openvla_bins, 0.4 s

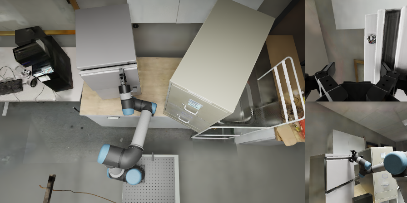R -198 -209 1163, -13 -97 -20, -7 -19 98, 85. Camera 1720, 0 -30 -95

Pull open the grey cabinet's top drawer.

130 140 124 128 128 128 255
